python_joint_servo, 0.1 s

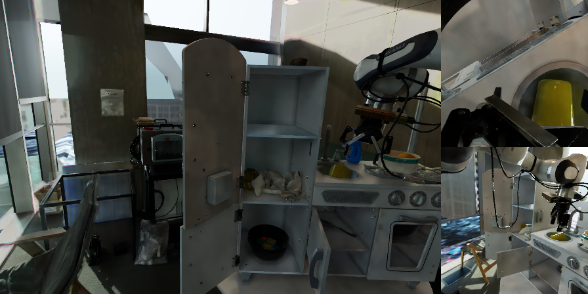R joints -21 10 -10 -93 12 102 22, 551 -271 76, 7 16 -98, 83 54 15, 89. Camera 37 502 293, 88 -41 -23, -42 -91 3
arm.servo_j([-0.371, 0.176, -0.173, -1.629, 0.207, 1.783, 0.392])
arm.gripper.move(0.089)

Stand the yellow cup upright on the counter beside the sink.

arm.servo_j([-0.402, 0.345, -0.175, -1.382, 0.258, 1.679, 0.415])
